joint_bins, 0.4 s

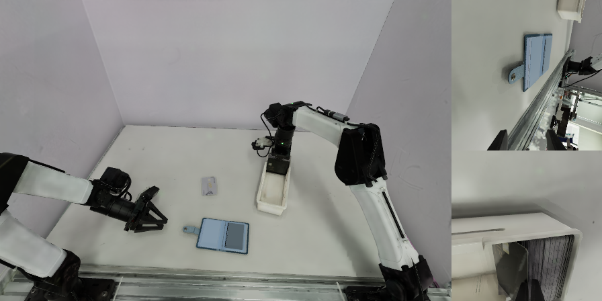R joints 27 141 131 -70 9 -49, 475 -190 75, 22 -7 -97, 94 -25 23, 1. L joints -12 85 25 -13 61 -20, 179 211 65, -6 -88 -47, -3 -47 88, 33. Camera -183 19 664, 76 0 -65, 2 -100 2

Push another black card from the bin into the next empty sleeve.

129 126 128 129 132 128 0 128 128 128 128 128 128 91
